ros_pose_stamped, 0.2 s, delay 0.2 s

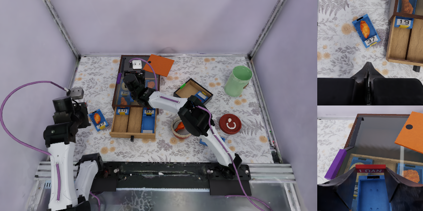R 461 159 149, 94 21 -26, 18 -97 -14, 51. L 185 336 217, 70 7 -71, 10 -99 0, 0. Camera -174 -3 966, 49 3 -87, 1 -100 -2
right_pose: {position: {x: 0.4612, y: 0.1590, z: 0.1488}, orientation: {x: -0.793, y: -0.031, z: -0.599, w: 0.110}}
right_gripper: {position: 0.0513}
left_pose: {position: {x: 0.1852, y: 0.3355, z: 0.2171}, orientation: {x: -0.924, y: -0.047, z: -0.379, w: 0.019}}
left_gripper: {position: 0.0000}

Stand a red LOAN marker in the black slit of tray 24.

right_pose: {position: {x: 0.4566, y: 0.1551, z: 0.1389}, orientation: {x: -0.789, y: -0.027, z: -0.603, w: 0.117}}
right_gripper: {position: 0.0101}
left_pose: {position: {x: 0.1853, y: 0.3356, z: 0.2170}, orientation: {x: -0.924, y: -0.047, z: -0.379, w: 0.019}}
